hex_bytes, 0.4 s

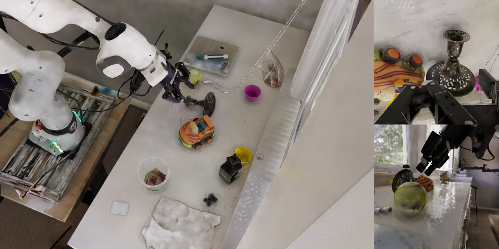R 7 924 703, 61 79 -5, 34 -20 92, 55. Camera 1009, 0 85 53, 100 0 0

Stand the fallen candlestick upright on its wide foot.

8128218088087F180B5FF
